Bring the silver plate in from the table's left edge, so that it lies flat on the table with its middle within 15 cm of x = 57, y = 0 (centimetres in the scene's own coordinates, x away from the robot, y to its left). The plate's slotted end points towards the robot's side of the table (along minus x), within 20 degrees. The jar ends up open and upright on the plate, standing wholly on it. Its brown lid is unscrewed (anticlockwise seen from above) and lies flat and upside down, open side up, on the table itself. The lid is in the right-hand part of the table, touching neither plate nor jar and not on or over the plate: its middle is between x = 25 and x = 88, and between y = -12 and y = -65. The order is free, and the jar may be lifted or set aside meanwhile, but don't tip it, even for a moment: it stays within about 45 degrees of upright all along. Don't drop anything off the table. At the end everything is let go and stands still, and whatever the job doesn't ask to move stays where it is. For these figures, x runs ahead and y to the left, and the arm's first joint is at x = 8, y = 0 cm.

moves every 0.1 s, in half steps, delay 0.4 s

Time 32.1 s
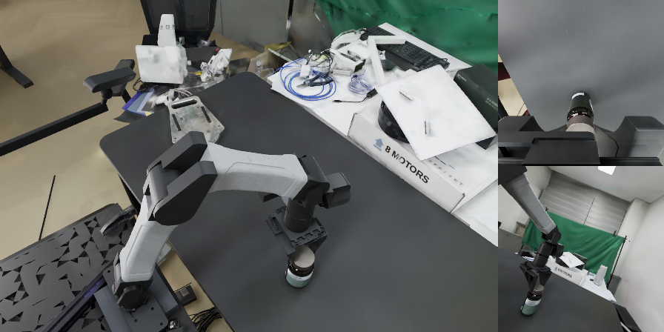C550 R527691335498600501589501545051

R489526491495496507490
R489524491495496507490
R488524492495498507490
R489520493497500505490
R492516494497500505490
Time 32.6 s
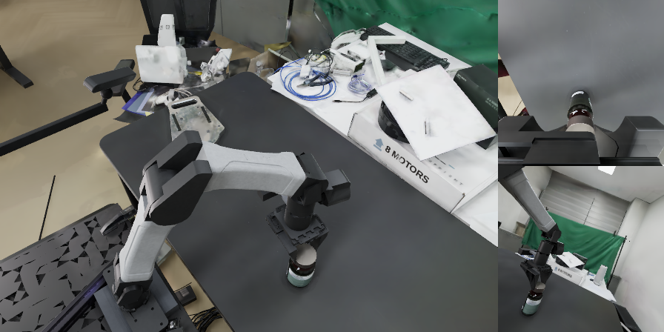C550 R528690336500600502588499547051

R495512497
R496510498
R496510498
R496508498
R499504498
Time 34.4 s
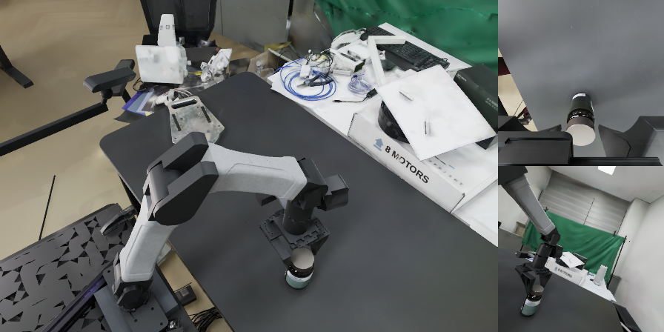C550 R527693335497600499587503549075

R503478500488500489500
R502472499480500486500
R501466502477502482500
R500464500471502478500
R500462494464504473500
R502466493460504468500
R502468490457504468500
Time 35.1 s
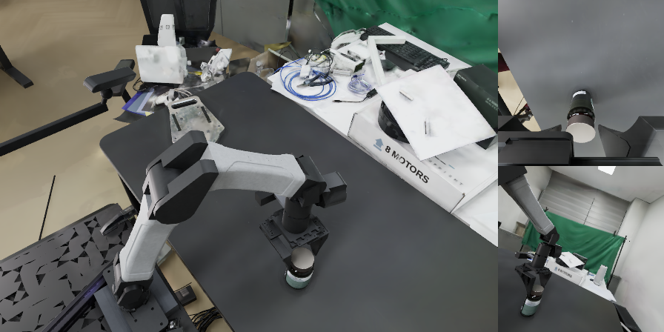C550 R527692334499600493587505550075

R502470487456504467500
R504472486456504467500
R502476487456504467500
R501482486454504468500
R500490487453504469500
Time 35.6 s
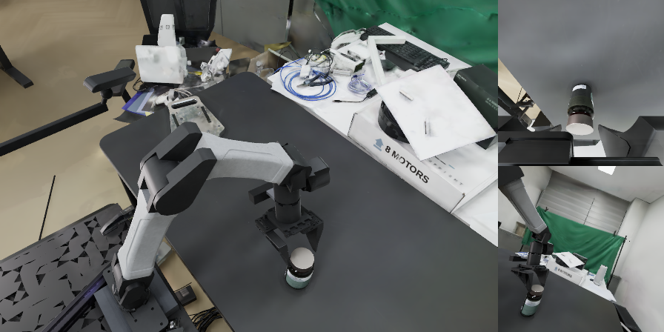C550 R527690335512594469586505550075

R498496488453504472500
R497498490453504472500
R498496491454504471500
R499502493460502471500
R498506494463502471500
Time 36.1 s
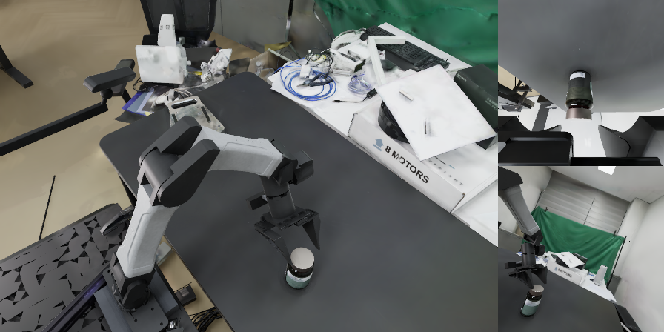C550 R528686334529578445587503550075

R497504497475500479500
R496506498483500483500
R497508500487500485500
R497516503487500488500
R494520502488500492500
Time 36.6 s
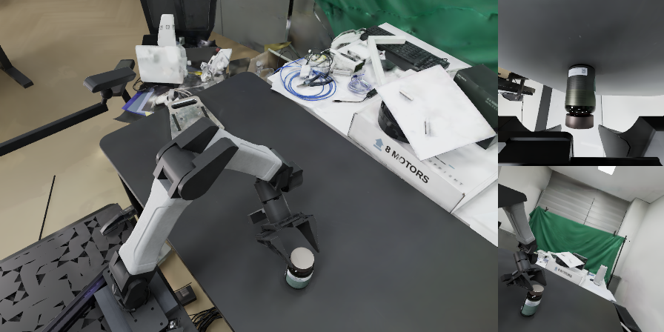C550 R529688333538556426588504548075

R495518504491500492500
R498512507494498490500
R499508508497498490500
R498506507499498493500
R498504507
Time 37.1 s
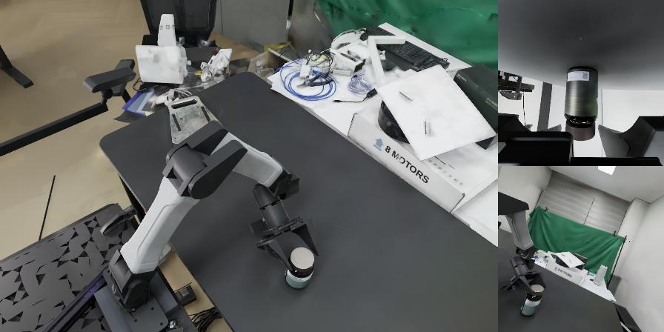C550 R528690332541546421588504548075

R497506505
R497506505
R497506505
R495506504
R496506501
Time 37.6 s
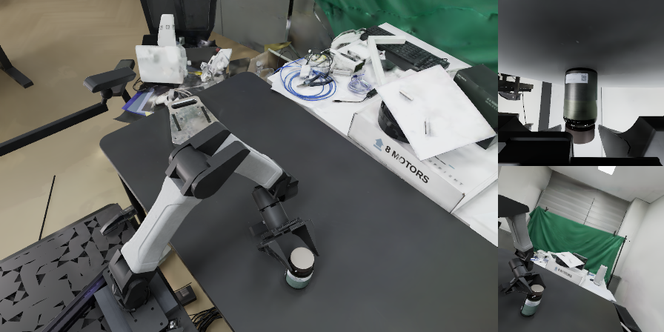C550 R529690332542543420588502548075

R496506498
R497504500
hold
hold
hold
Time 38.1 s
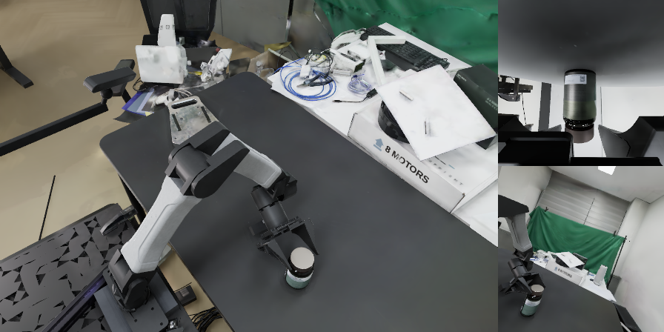C550 R528691333543543421588501548075

R500498500500500500460
R500498500500500500460
R500500500500500500460
R500500500500500500460
R500500500500500500460
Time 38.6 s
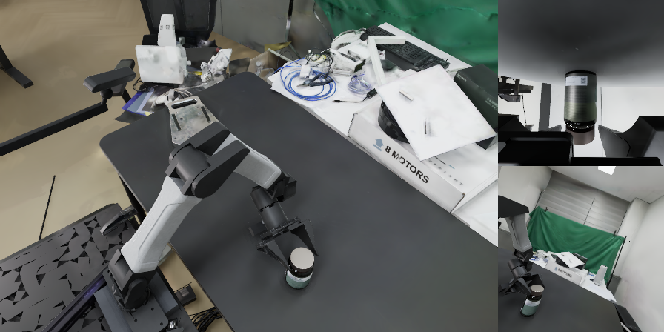C550 R528691333543543421588501548067

R500500500500500500460
hold
hold
hold
hold
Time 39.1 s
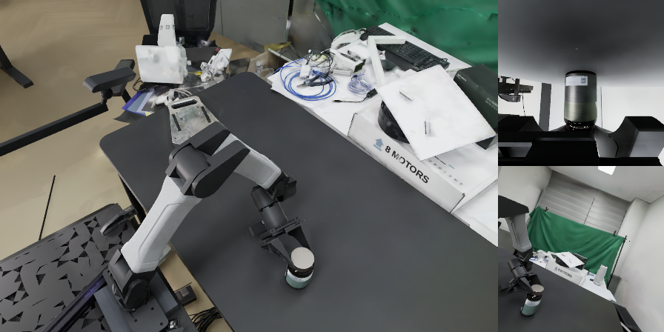C550 R528691333543543421588501548051

R503492500
R504486502
R505472503
R508456506
R511444507
R515436511506500492490
R515442511509500489490
R516450513511500488490
R515460511509500489490
R513464510508500491490
R513464510508500491490
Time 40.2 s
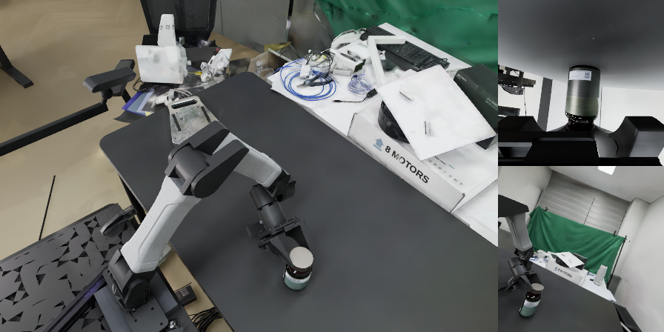C550 R527688332541542419587508548051

R513464510508500491490
R512468508508500491490
R507480505505500493490
R501494502
hold
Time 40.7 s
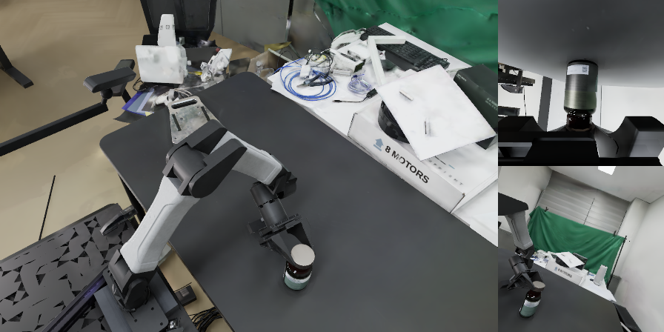C550 R528686332542542419588505548051

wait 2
R503502497504502505490
R503500495508504506490
R511500491521510509490
R516498484530516514490
R522496479540518519490
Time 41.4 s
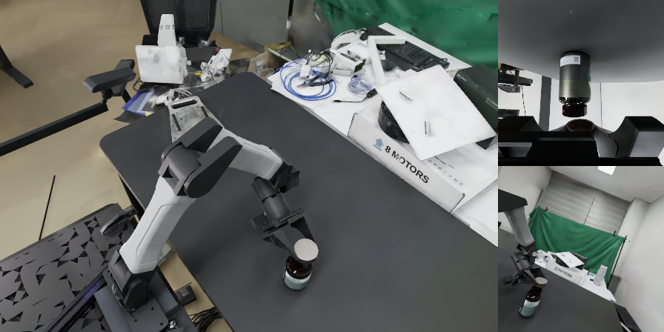C550 R529682333543543421588500548051

R522496473545520519490
R521500475548520522490
R517504480549520524490
R518508484551520523490
R520508486554518520490
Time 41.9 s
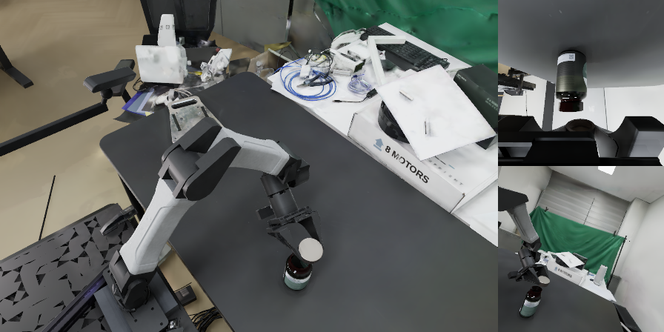C550 R532680332535555425591499542051

R520510486554518517490
R518514487554518517490
R519512489554518517490
R521516490553516516490
R520528493553516516490
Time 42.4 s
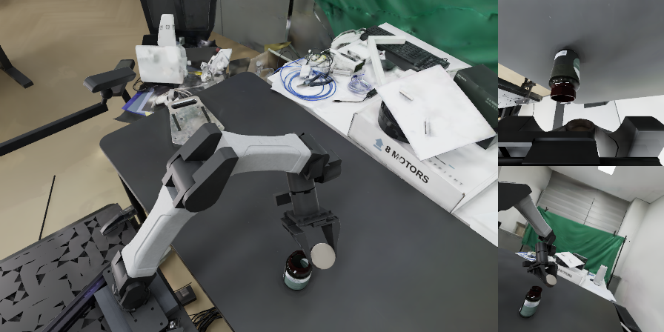C550 R537678327518578440596498527051

R519544492552516519490
R519556494552516519490
R522562495554516517490
R520564496554514514490
R521564498556514510490
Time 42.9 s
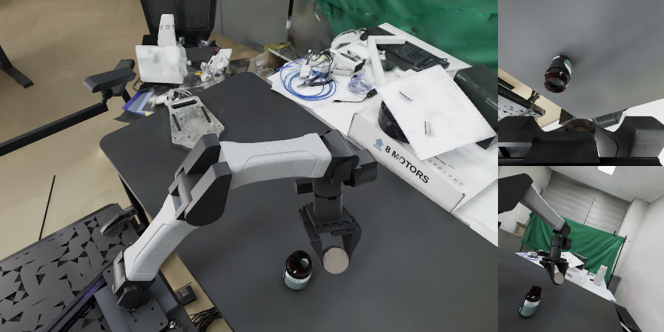C550 R541672323509594467599495513051

R520562496556514510490
R523562496556516508490
R526562496556516505490
R527562498555516503490
R528560500555516500490
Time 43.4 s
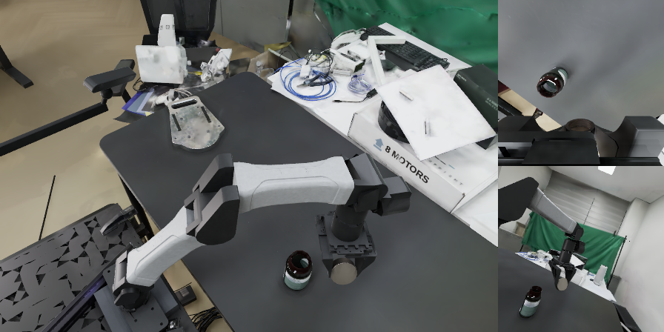C550 R545677318503600496600497498051

R530558498556516498490
R526558496556516498490
R520562496557516499490
R513572497557516502490
R507578496558516503490
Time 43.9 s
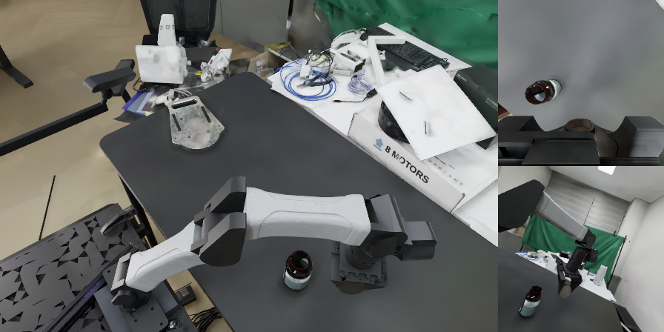C550 R550683315507596527599497484051

R504578499557516502490
R506574498557518502490
R503570497558518501490
R503568497557518499490
R497570497560518499490
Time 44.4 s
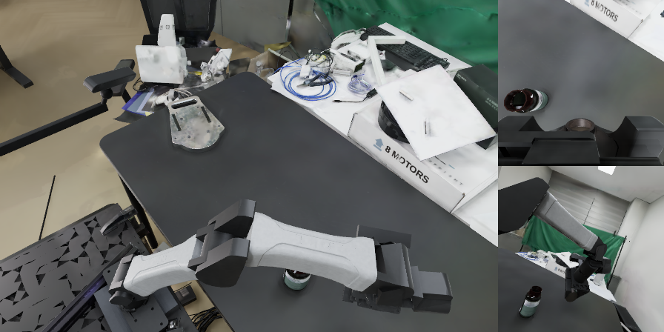C550 R558687311522582553596493472051

R496570498559518502490
R490570501561518501490
R484570503560518499490
R472570510559518502490
R463564513561518504490
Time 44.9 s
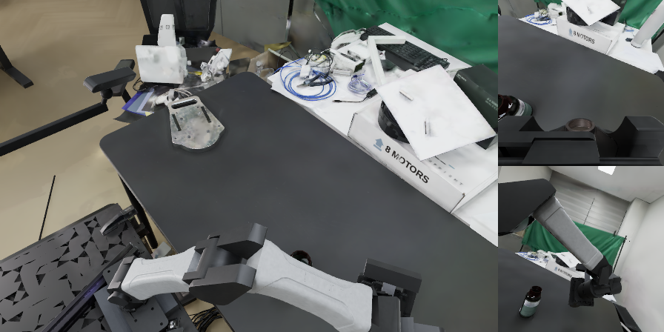C550 R565693307539560570591489459051

R460556515562516505490
R456552513564514511490
R449566514563510522490
R440596516564508538490
R440612516554504549490
